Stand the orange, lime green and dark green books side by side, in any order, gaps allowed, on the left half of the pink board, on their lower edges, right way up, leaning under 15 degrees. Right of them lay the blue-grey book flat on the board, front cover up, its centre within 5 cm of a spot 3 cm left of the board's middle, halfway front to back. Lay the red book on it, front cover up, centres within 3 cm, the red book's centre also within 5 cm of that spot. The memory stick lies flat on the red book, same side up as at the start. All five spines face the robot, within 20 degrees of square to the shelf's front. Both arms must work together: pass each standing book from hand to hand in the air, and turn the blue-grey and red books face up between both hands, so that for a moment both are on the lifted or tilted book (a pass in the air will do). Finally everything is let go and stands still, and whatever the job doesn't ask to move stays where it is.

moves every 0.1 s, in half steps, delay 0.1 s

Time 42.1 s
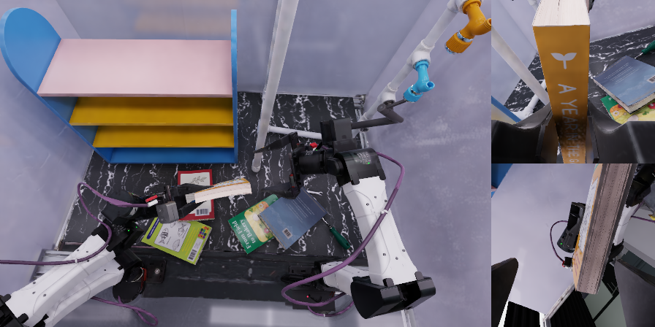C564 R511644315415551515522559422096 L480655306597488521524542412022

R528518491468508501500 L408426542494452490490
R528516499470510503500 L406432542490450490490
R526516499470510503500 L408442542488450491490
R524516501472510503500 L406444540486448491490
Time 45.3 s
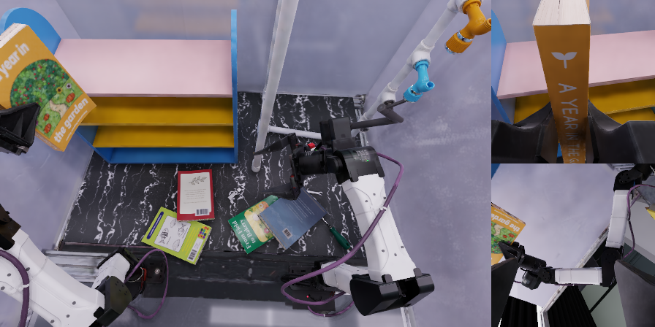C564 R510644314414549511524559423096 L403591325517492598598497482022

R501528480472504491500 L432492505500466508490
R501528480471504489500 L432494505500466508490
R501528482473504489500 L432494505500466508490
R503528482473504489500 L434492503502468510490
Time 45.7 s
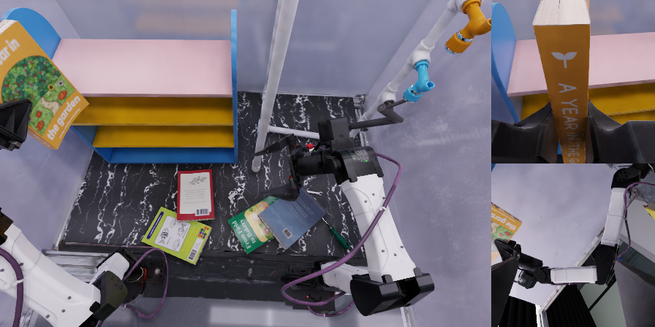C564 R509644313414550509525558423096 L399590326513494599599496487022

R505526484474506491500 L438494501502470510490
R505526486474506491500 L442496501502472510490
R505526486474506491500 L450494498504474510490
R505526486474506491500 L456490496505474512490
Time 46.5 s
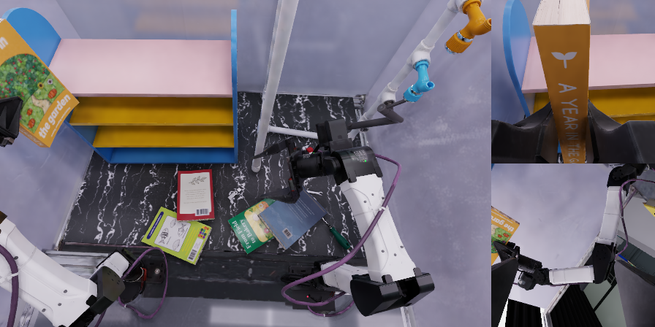C564 R509646311415552507526553419096 L394591327506496600600496494022

R502514496490502496500 L482492499504488506490
R502510496494500498500 L492492498504494504490
R500508500 L498494498
R500504500
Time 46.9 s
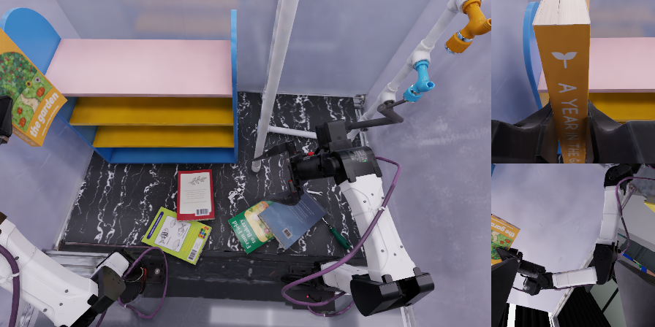C564 R510647310416554505526548416096 L390590327499495600600500501022

hold
L500508504
L500510506
L500508504
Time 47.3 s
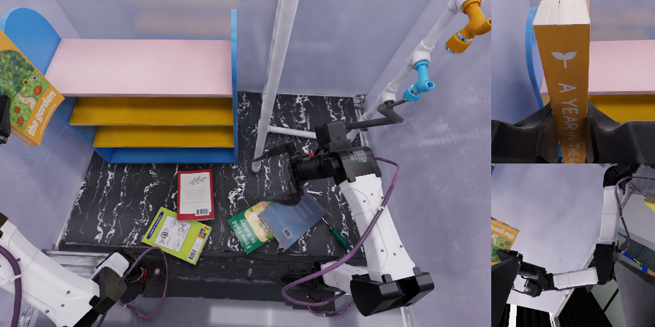C564 R510648310416554505526547416096 L390589327498493600600501502022

L502504502
L502504502
L502504502
L502504502
L502504502
L502504502
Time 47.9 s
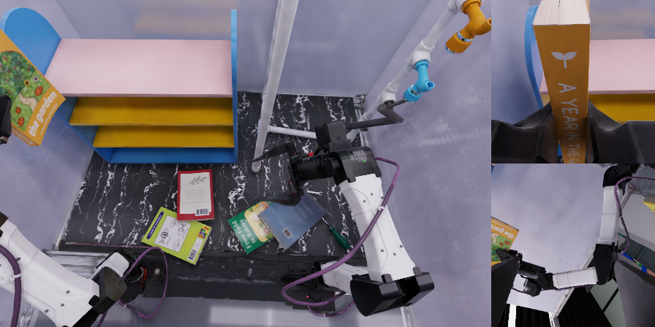C564 R510648310416554505526548416096 L390589327499493600600501501022

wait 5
L485494521504496502490
L470486541508490504490
L463482568510488504490
L462476582512488505490
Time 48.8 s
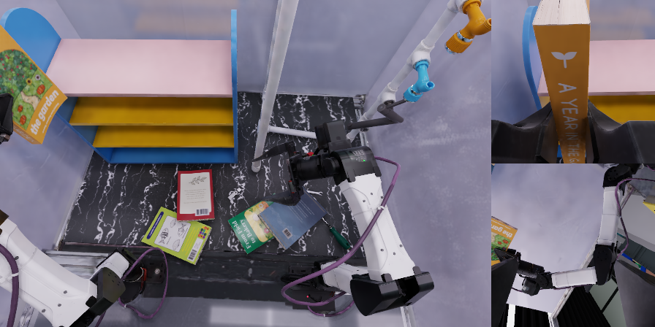C564 R510648310416554505526548416096 L390589329500493600600500500022

L461478572512486505490
L463474570512486505490
L469468568516488507490
L486454549519492511490
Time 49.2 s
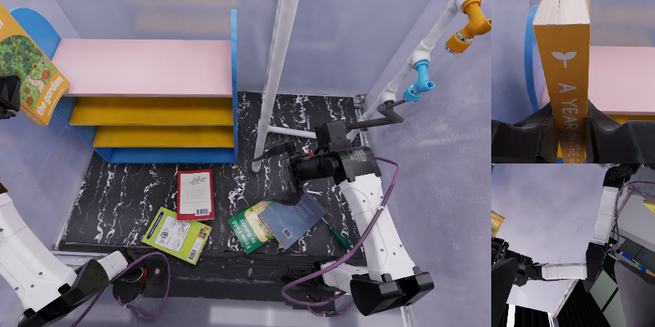C564 R510648310416554505526548416096 L385594344498496600600496502022

L487450557521496513490
L483450561521494513490
L488444551521496513490
L487446555521496513490
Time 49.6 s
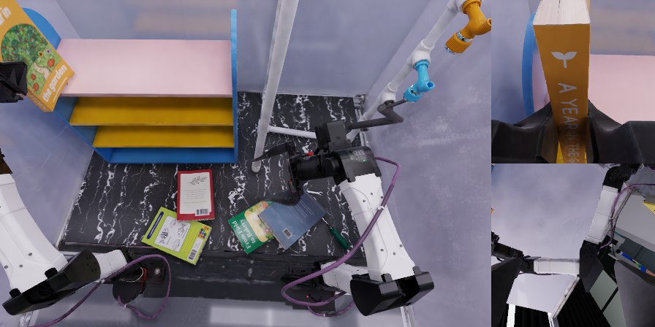C564 R510648310416554505526548416096 L383595356498495600600496502022

L485448555519496511490
L481450559519496511490
L477452559519498511490
L484454535519496511490
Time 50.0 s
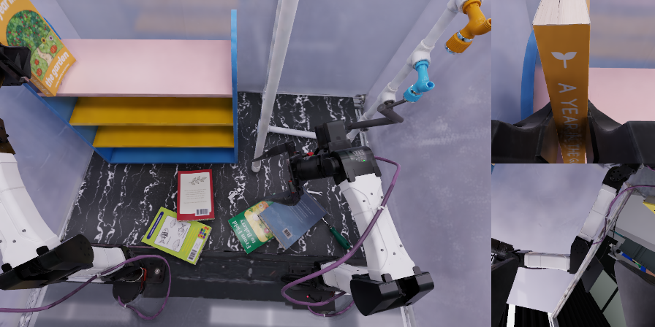C564 R510648310416554505526548416096 L380596367499494600600496501022

L489462523519496511490
L495468516517496511490
L499470512517498511490
L498484510512498509490
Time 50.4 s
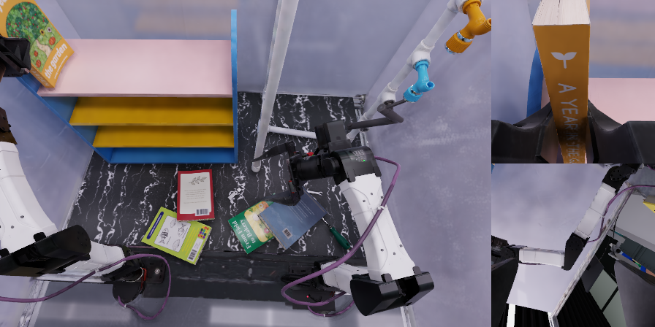C564 R510648310416554505526548416096 L378596372499491600600497501022

L498494506510496508490
L500494502510496508490
L500492498508496508490
L498498494504496506490
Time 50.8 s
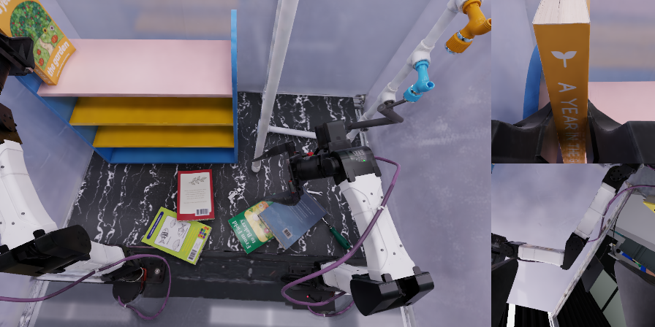C564 R510648310416554505526548416096 L378597374500488599600498500022

L496506494502494504490
L496512494
L496516494498494502490
L496518496496494500490
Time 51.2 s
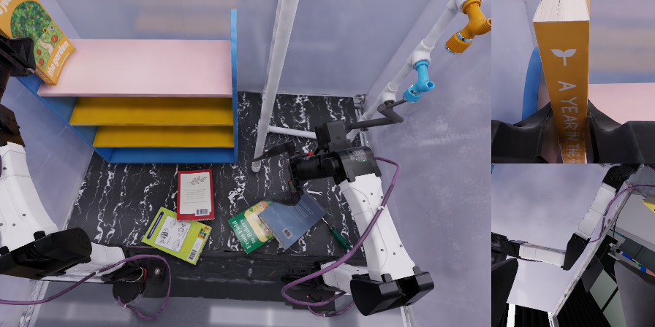C564 R510648310416554505526548416096 L378597374500486599600500500022

L494518498494494500490
L494518498494494500490
L494518498494494500490
L494518498494494500490
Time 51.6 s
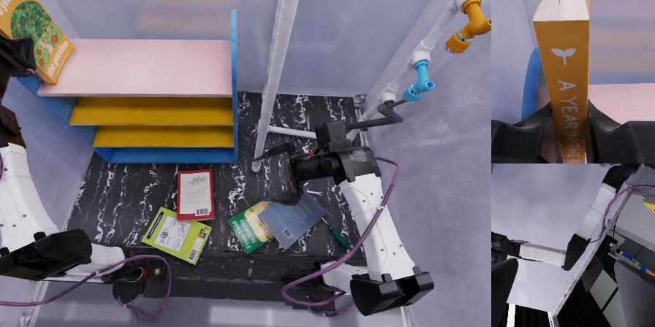C564 R510648310416554505526548416096 L378596374500485599600500500022

L494518498492494498490
L494518498492496498490
L494518498492496498490
L494518498492498500490
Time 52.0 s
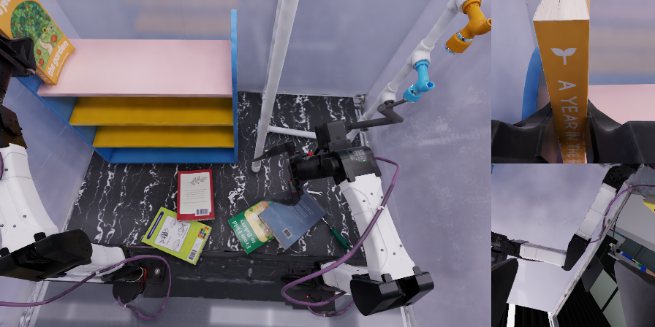C564 R510648310416554505526548416096 L378596374500485599600500501022

L496518498492498498490
L496516498492498498490
L498516498494500498490
L498516498494500498490
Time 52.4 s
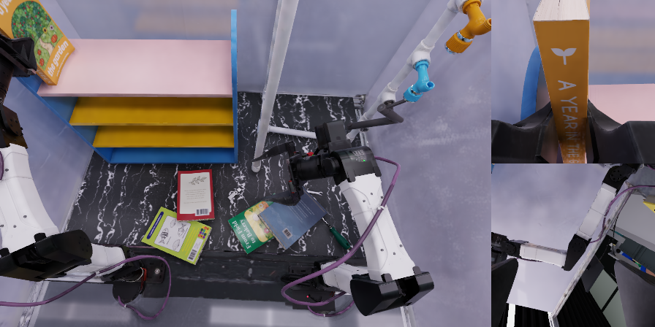C564 R510648310416554505526548416096 L378597374499485599600501501021

L498516500494500496490
L498516500494500496490
L500512500494500496514
L502508502494500496510
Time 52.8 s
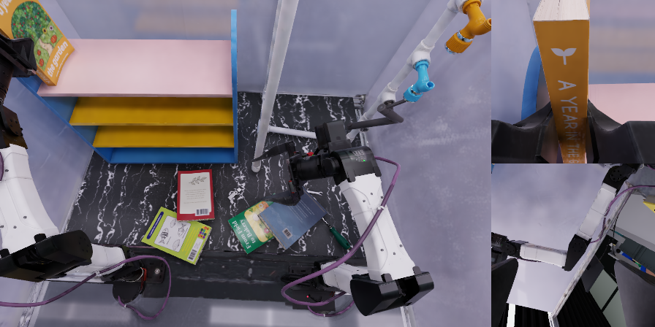C564 R510648310416554505526548416096 L378597373499485599600502502022

L504508492494500496512
L499498484
L499486470
L498476456510500502500
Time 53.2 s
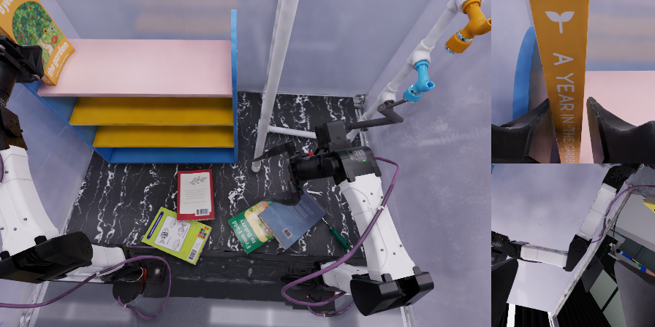C564 R510648310416554505526548416096 L379601372499493600600499501032

L499466440512500503505
L505456430516502505505
L510448423516506507508
L514446423516508507505
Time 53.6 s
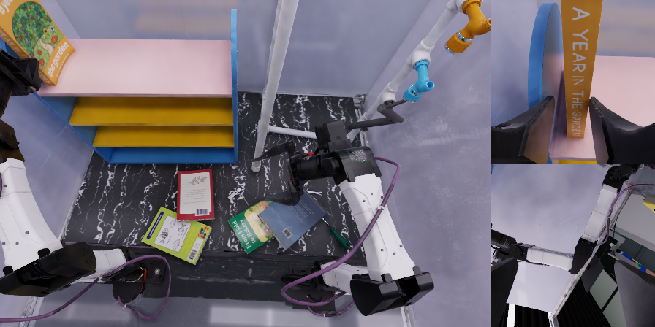C564 R510648310416554505526548416096 L377603364494495600600498505037

L517446433514510505500
L518454453514510505500
L520444455512512503500
L518430451510512502500
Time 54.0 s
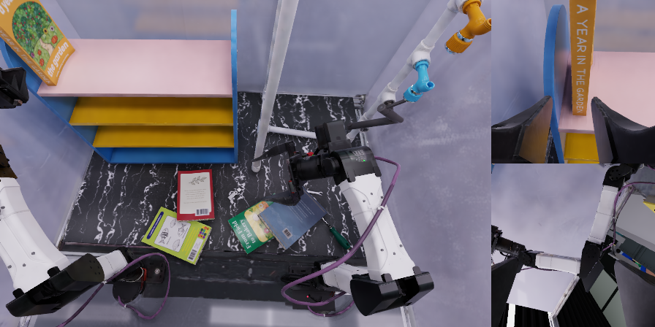C564 R510648310416554505526548416096 L377599353493493600600500507041

L514434461510510502500
L521430473514512503500
L522452493512512503500
L518464499510512502500
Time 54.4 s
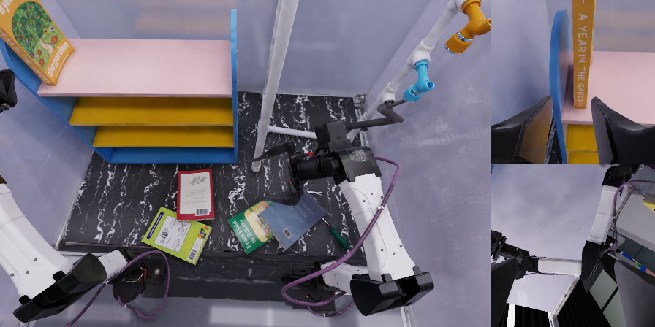C564 R510648310416554505526548416096 L377595348494494600600500506041

L514460499512510503500
L512454499514510505500
L510456500514508505500
L506464502514504505500
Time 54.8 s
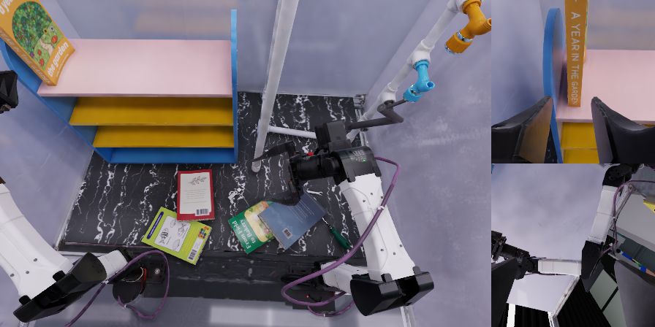C564 R510648310416554505526548416096 L378594347497494600600498503041

L502476504510502506500
L500484504506500504500
L498494504
hold
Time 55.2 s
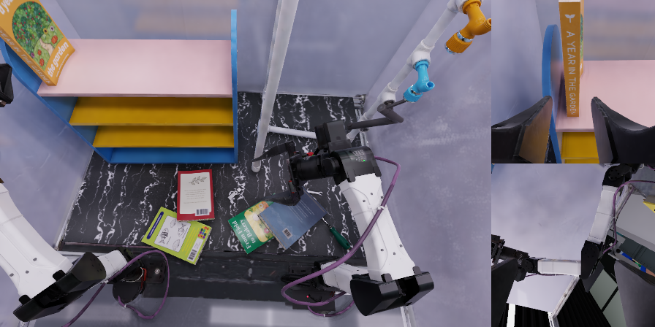C564 R510648310416554505526548416096 L379590347498489599600500502041

hold
hold
hold
R508510506502500498488 L524516489500506508500
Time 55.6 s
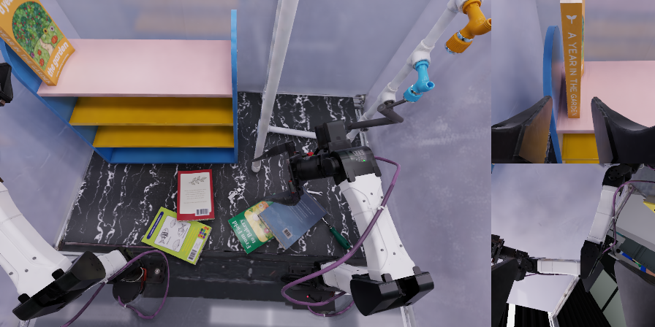C564 R510648310416554505526548416096 L379591348499489599600500502041

R516520509506498498488 L545530480501510514500
R527530513510496496471 L567548469501514522500
R533538514510494496479 L582550462503518530500
R533540512512492495484 L588544460506520534500
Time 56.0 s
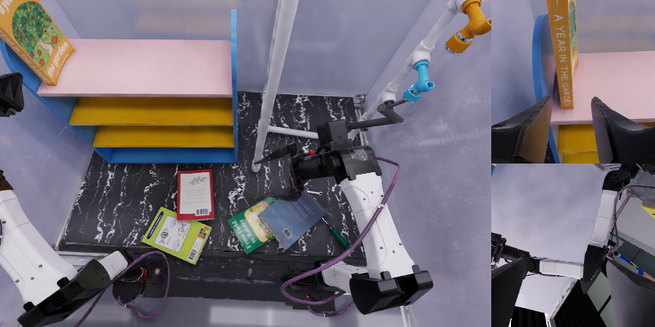C564 R512649312417555507527550418073 L383596345502489599600503498041

R522530503508492496500 L559530473505514528500
R522528501508492496480 L555538481503514526500
R524528499510492498480 L553550487503514526500
R530534505510492496485 L565572485501516526500
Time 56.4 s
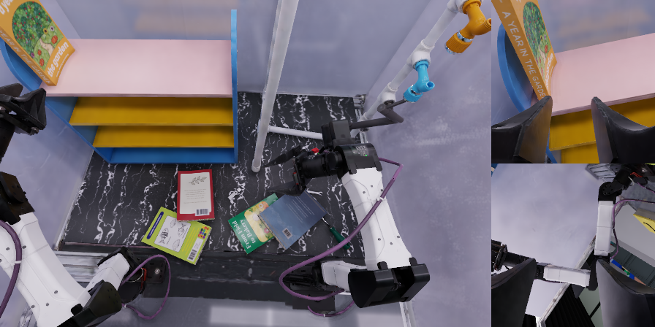C564 R515653314417556507529554421054 L395599340512486598598516490041

R524528501506494498500 L549554486501512522500
R522526501508492498481 L551544482505510524506
R524528499508492498481 L551542484507508526506
R528530503510492498486 L563566485503512526500
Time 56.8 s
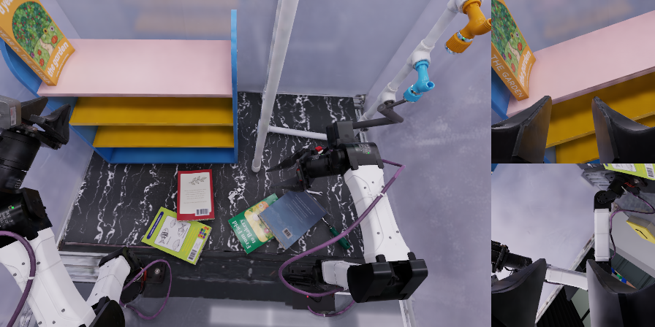C564 R519657316418557509532557424035 L405605336522486596595527482044

R522526501506494498500 L542556490501506520500
R522526499506492498482 L535550488503502522500
R522526499508492498482 L539552488505502522500
R528532503510492496486 L554572489501504524500
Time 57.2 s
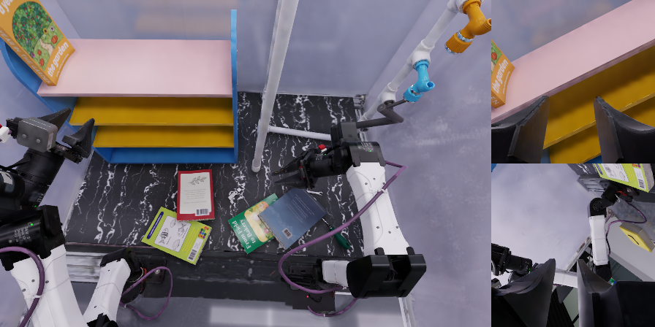C564 R522660317419557510534560428016 L415610332531484594590537476046

R522526501506494498500 L536562494499502518500
R522528499508494498492 L530556493501498520500
R524528499508492496493 L528562493499496522500
R530534503510492496500 L548580490499502524500
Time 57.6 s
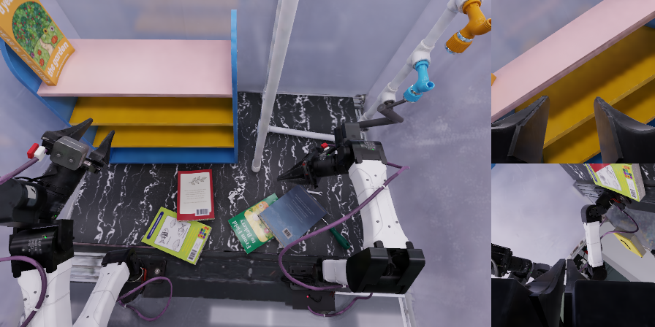C564 R526663318419558511536563431002 L425616329539484591584545471046

R524526503508494496500 L534566492497500520500
R526528503508494496500 L526568495497496522500
R526530501510492496500 L528570497497494524500
R532536504510492494500 L546586490495500528500
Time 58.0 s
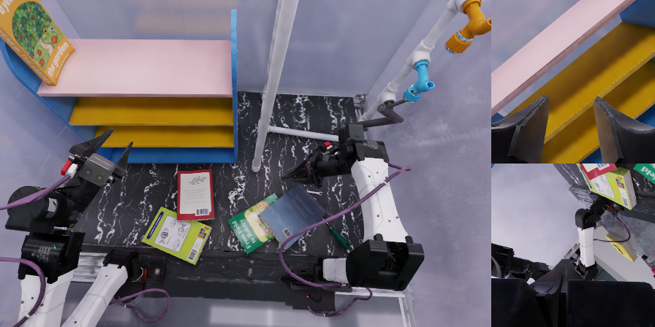C564 R529666320419558512538566435000 L433622326547486587578553467046

R524532501506494496500 L532572493495498524500
R524532499508492494500 L522570495497494526500
R526532499510492494500 L524572495497494530500
R532536504512492491500 L545586488498500534500
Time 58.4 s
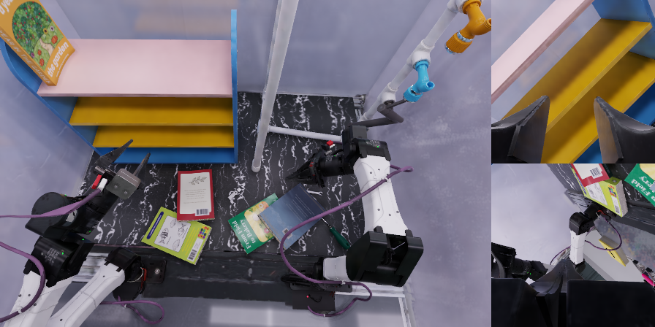C564 R533669321420558513540569439000 L442629322553490584571560463046

R528532503508494494500 L534570492497498528500
R528534501508494492500 L526570495499494530500
R528536501508494492500 L526566495501494530500
R534540502510494490500 L545578486502500536500
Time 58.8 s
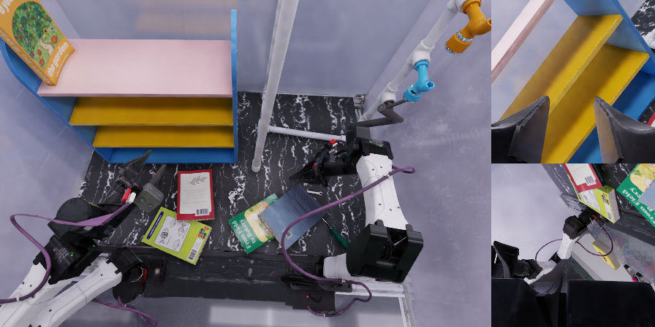C564 R536672323420558514542571443000 L450637319559496581561567459046

R528536503508494492500 L536564490501500530500
R530538503508494490500 L536562494503498530500
R530538503508492490500 L538562494505498530500
R536542504509492488500 L553572483505502532500
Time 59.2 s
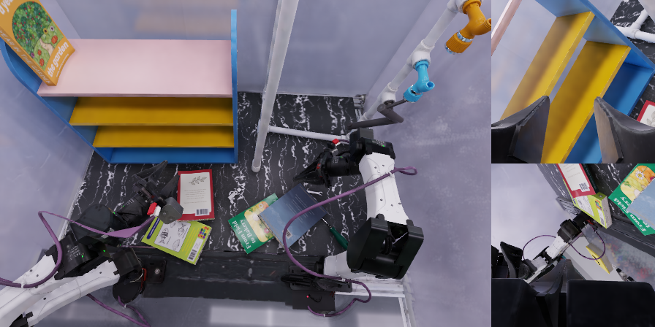C564 R540675324420558516543573447000 L458644315563503578550575456046

R530538503508494490500 L543562486505502528500
R530538501507494488500 L539560488507500526500
R530538501507492488500 L539556486509500526500
R536544502509492488500 L551562480509504528500
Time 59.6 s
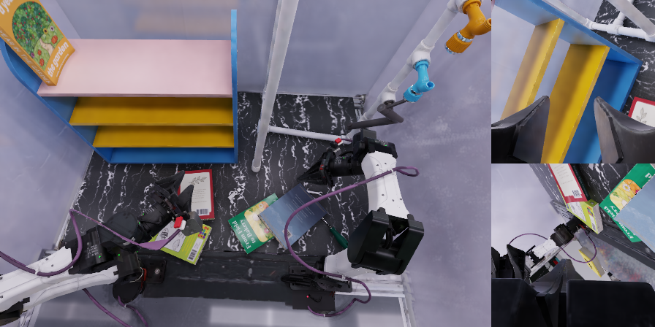C564 R543679325421559517545574451000 L467652312566510574538581455046

R532540501506494490500 L543554482507504524500
R532538501508494490500 L541556486507502526500
R532538499507492488500 L541554482509502524500
R536544500509492488500 L555560473509506528500
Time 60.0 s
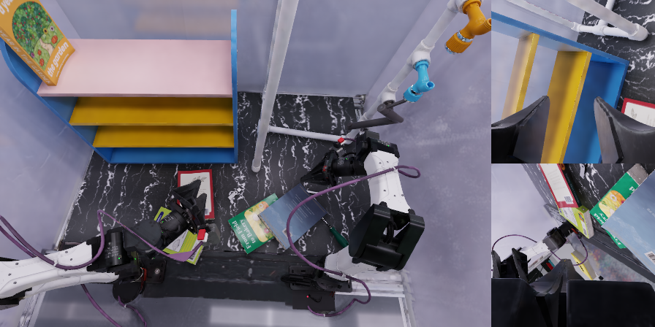C564 R547683327422560518548576455000 L476659308569517571526585455046

R532540499505492488500 L541550480509506522500
R532542499507492488500 L541554484509504524500
R534542498507492488500 L543554484509506526500
R538546500509490488500 L555552475509508526500
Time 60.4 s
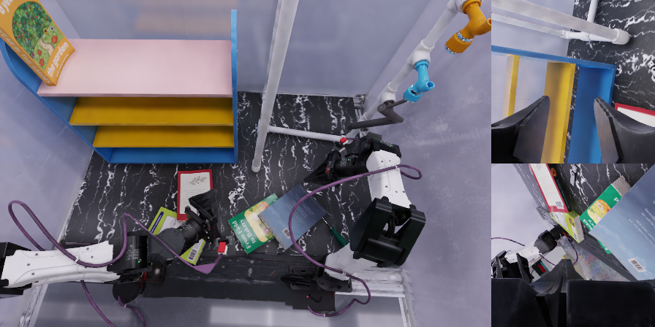C564 R551687328423561519550576459000 L484666304570523567513589456046

R534540498506492490500 L543544480509508522500
R534542498507492488500 L545536482509508522500
R534540498509490488500 L551522484509508518500
R538544500511490487500 L567528479509510522500
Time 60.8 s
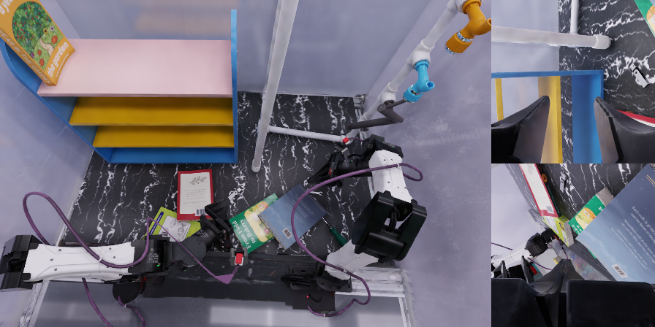C564 R555691329424562520553577464000 L492675300571532563498590457046

R532540499508492490500 L553520483509508518500
R532540499507492488500 L553522483509510518500
R532540499507490488500 L555518483509512518500
R536544498509490486500 L573524479509514522500
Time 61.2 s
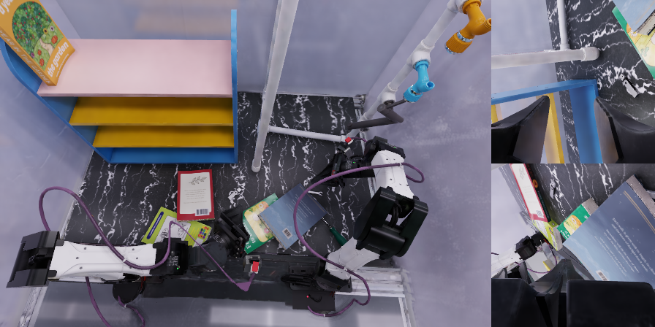C564 R559695331425563522556577470000 L501681298570538560485590459046

R532540497505492488500 L559522479509512520500
R532540497505492488500 L553530479507514520500
R528540497505490488500 L545532480507514518500
R528544497506490490500 L549532480507514518500
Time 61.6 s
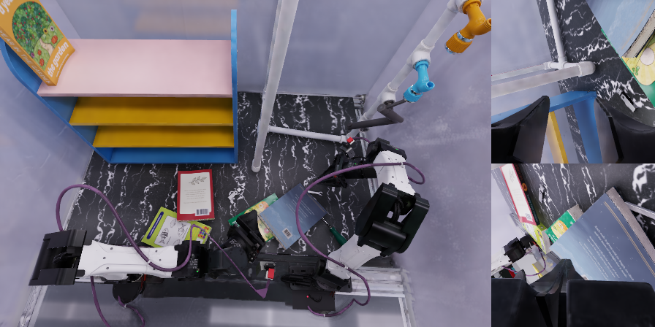C564 R562699332427564523559577474000 L510686295569544558475589463046

R526542495504492490500 L547536480505512518500
R522534495504494490500 L537526482505510514500
R518534491502494490500 L525520487504508510500
R514534491500494492500 L514518489504506506500
